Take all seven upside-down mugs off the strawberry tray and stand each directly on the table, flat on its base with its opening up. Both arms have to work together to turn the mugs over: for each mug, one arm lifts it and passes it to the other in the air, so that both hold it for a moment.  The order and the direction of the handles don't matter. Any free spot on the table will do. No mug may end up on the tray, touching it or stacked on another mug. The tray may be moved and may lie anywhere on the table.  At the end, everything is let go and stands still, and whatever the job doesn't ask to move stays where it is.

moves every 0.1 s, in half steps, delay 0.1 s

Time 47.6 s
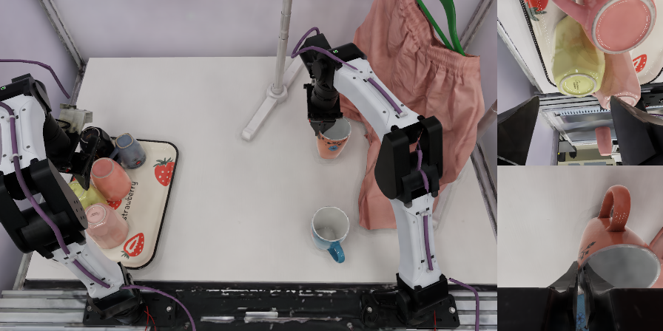C561 R537713394500598519600501497006 L393703356500600499599500483083

R500504502
R500504502
hold
hold
hold
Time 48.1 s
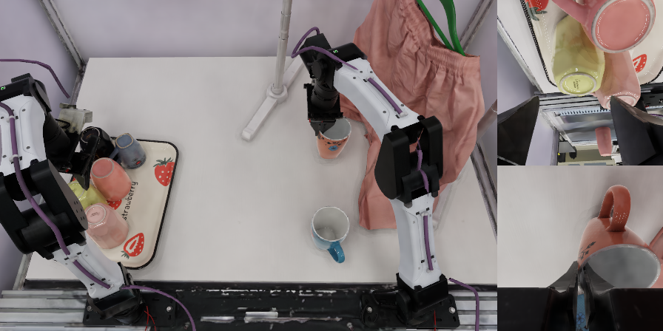C561 R537713394500598519600501497006 L393703356499600500599501483083

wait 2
R498512498 L502516498500496500500
R498520496 L505532493500492500500
R500524496 L505548491500488500500
R501526492 L504554500502484502500
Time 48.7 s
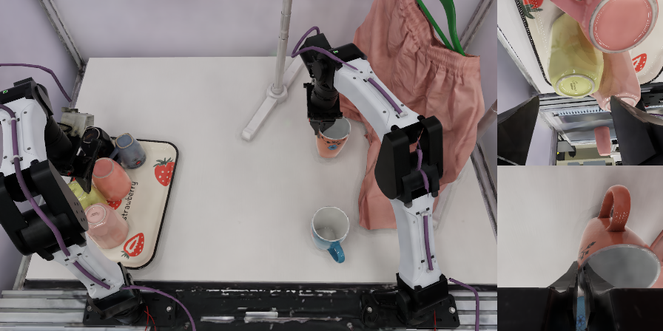C561 R537715394500598520600501497006 L394707353501600497599499485083

R501518492 L499548508504486504500
R499514494 L495542515506488503500
R501512492 L494530517506492503500
R501514492 L493524515506494503500
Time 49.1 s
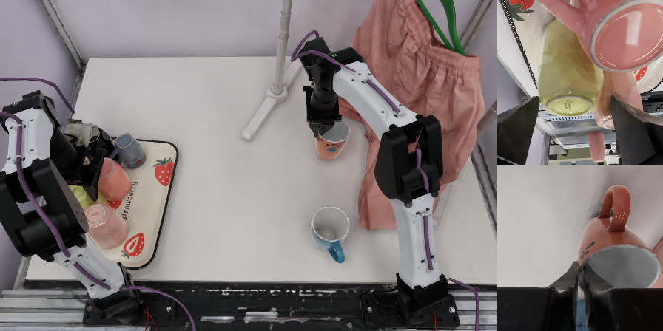C561 R537716395500598520600501497006 L395714353500600497599499489083

R501514490 L495520513504496502500
R501512490 L497518508
R501514490 L497514508
R501516490 L499514506
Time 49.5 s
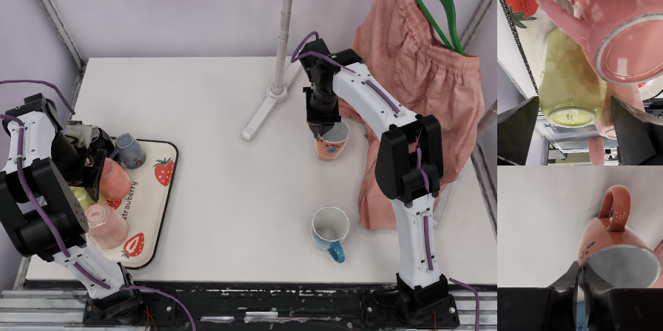C561 R537717394500598521600501497006 L394715353500600499599500490083

R501516492496500498529 L499512506500496500460
R501516492496500498529 L498512504500496500460
R501514492496500498525 L500510504500496500460
R501514490 L500510504500496500460
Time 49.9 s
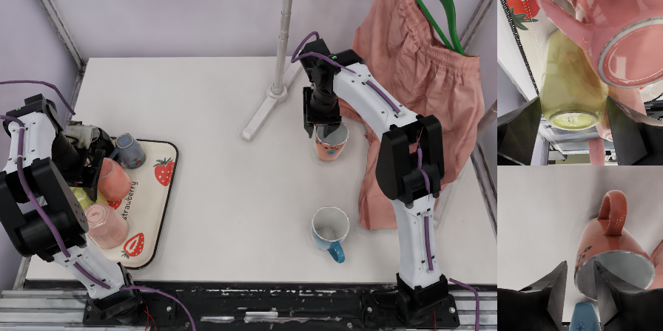C561 R537717395500598521600501497034 L394716353499600499599501490074

R501510490 L500498504500496500460
R501504488 L500486504
R501482490 L496454502
R501464490 L492420503504496500490
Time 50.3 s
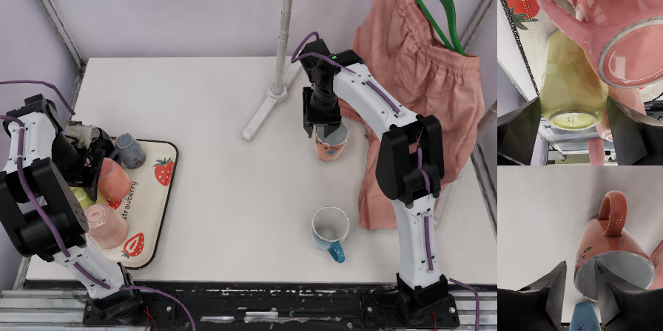C561 R537717395500598521600501497034 L394716353499600499600501491074

R494438480494500505500 L476380496514496503490
R489422475495500511500 L464352485524494504490
R486432455492500517500 L486354477528496501490
R478442444490500525500 L512362479528500499490
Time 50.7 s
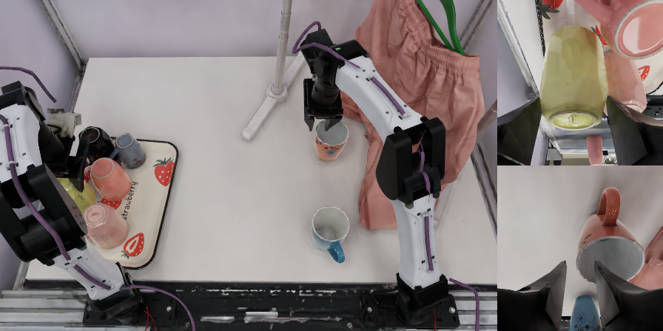C561 R537708394497597523600503498034 L388700353495600508600505498074

R474448440493500529500 L537380488528504495490
R474460440491502531500 L567410507523506488490
R471472447491502531500 L584432520518504482490
R467480455491502533500 L598444533518504480490
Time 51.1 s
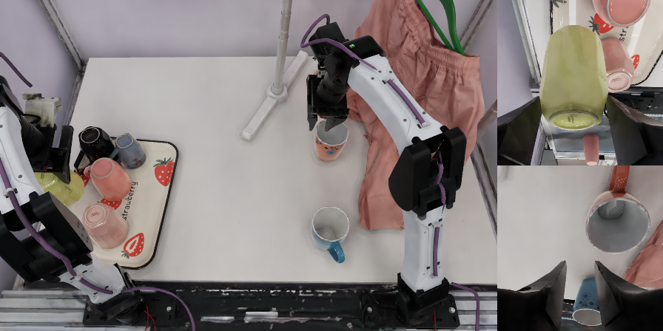C561 R535698386486596523599515498034 L393686351496598518600504498074

R471492469491502527500 L579456530516500482490
R471490471493502527500 L581460528516498480490
R469486471495502529500 L585462526514496479490
R468482463493502531500 L601462530516498476490
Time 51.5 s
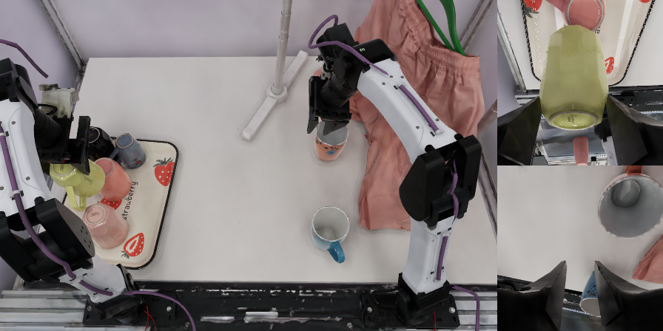C561 R533695382476595523597525498034 L404684354504598520600496497074

R473482471495502527500 L587464528514498479490
R471478475497502528500 L589466521514498475490
R471484473495502531500 L590470517513496471490
R469486467493502533500 L604472516513498467490
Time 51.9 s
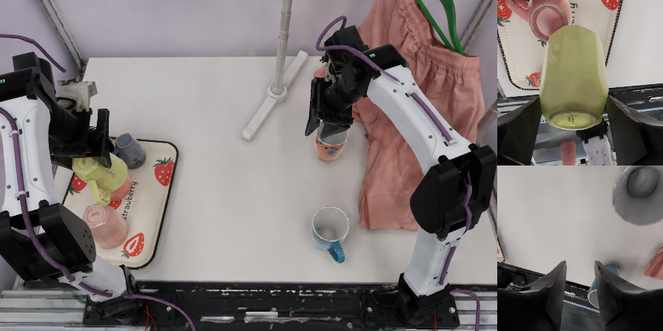C561 R531691377467591524594535497034 L415683357512597522599488498074

R471488475493502527500 L592474513511500471490
R469484475495500531500 L595480509509498465490
R469482473495500533500 L597486506508498461490
R471486469493500533500 L607492503506500457490
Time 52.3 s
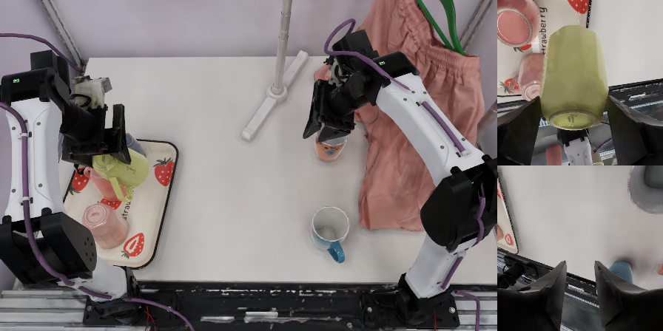C561 R529688373457587524589545497034 L426682357523595523597477498074

R469478467496500537500 L617488503507502451490
R465472467496500541500 L621484504509502445490
R467480471496498539500 L605480508509500451490
R467476471496498541500 L607478507509502447490
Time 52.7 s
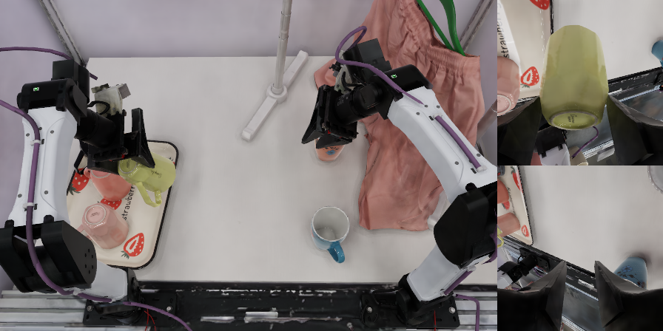C561 R527684368446580525583556496034 L440685354539590521592460499074

R465476473496498543500 L613474507508502441490
R468482477494498537500 L597474508509504447490
R468478477494496541500 L605470506508506443490
R467474475496496545500 L609462507510506439490
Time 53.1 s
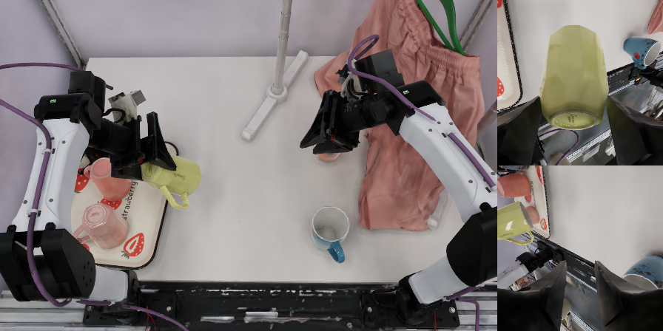C561 R525681364436572527574568496034 L450686353554582521584445501074

R469476469495496549500 L621462504507508431490
R469470467495496551500 L623456502507510425490
R469462473497494553500 L617448505506512421490
R470462477499492554500 L611444505506512421490
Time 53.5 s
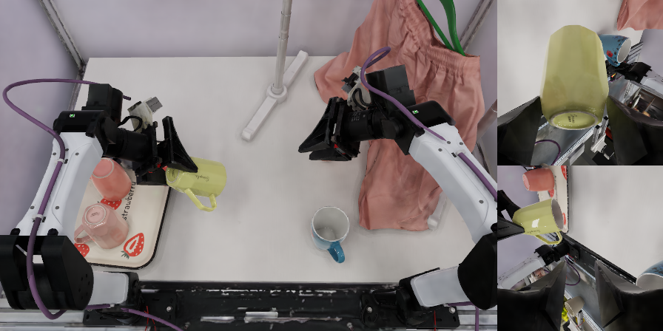C561 R524678358424558528560580495034 L464689352571568519569427502074

R474464476497492555500 L603436504508514419490
R474466476497490553500 L597432502508518419490
R478462476497490553500 L585424502508520421490
R480460478499488552500 L574420501508524423490
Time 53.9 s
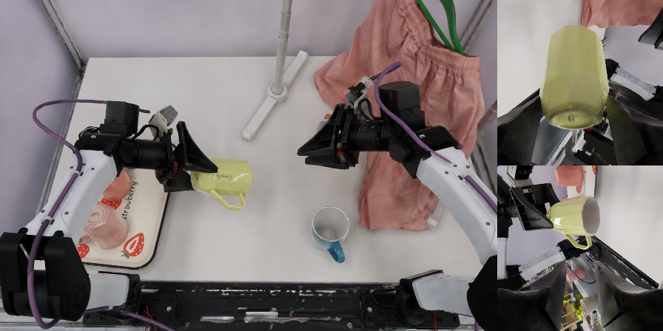C561 R522675355413541529541591495034 L476690352587546517546411505074

R484462479499488552500 L564416496509526429490
R486462479499486550500 L555416491510528435490
R488464481501486546500 L551418487511532445490
R490464481502486542500 L545424486511532453490
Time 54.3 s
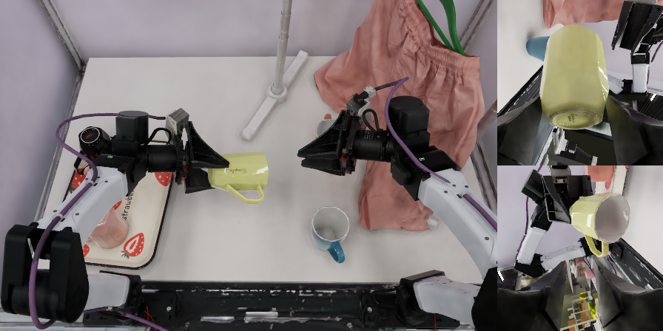C561 R521672352406521528521598495034 L483686352596523515523403507074

R492468485503488534500 L537436486512530463490
R493474487503488526500 L529446485511526471490
R495480488502488520500 L524452484512524477490
R495488486500490516500 L524458484512522481490
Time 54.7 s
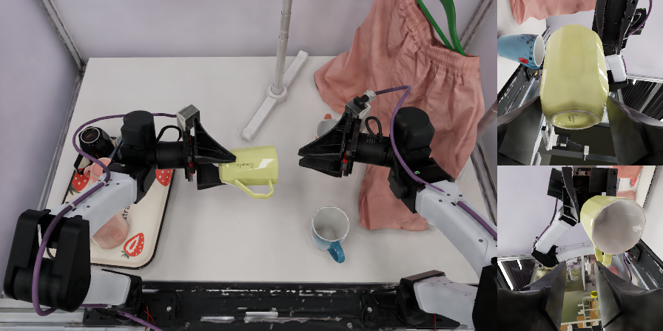C561 R520668351404508527507600498034 L488682353599511509510401506074

R497496486497490514500 L524464482510520483490
R497502488495490513500 L523472484509518485490
R497502490497490510500 L517476486509516487490
R495506492497492506500 L511478489509514489490
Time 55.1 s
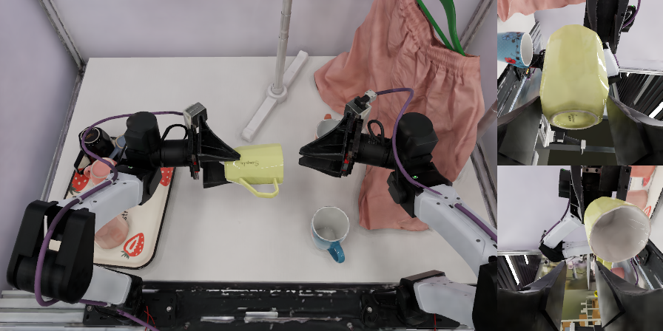C561 R520666350403501526501600499034 L491680352600505505505400506074

R495510494494492503500 L507480489511512493490
R496516496492492501500 L507482487512512495490
R498518496492492501500 L507486489512512495490
R498518498494494501500 L507486489510510495490
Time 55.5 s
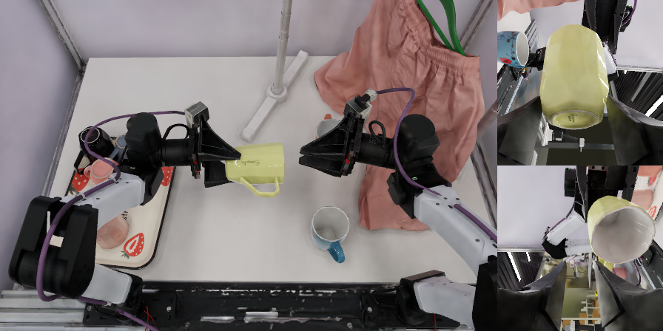C561 R520665349403500524500600500034 L491679351600504504504400506074

R498516498494496499500 L505486491510510495490
R498506498 L504488496508506497490
L502490500506502497490
L502492504
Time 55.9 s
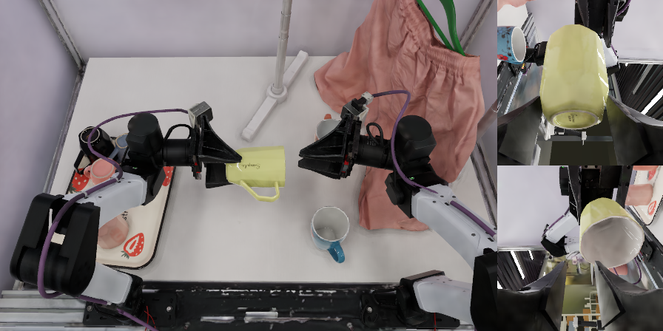C561 R520667349403501523500600497034 L491678349600502499502400503074

L503494506
L501496506
L501496506
L501496506
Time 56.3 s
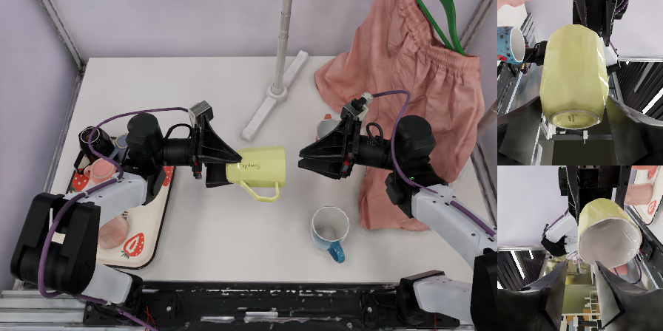C561 R520667349403501523500600496034 L492678349600501499501400502074

L501496506
L501498506
R500496502 L500500504
R500494502
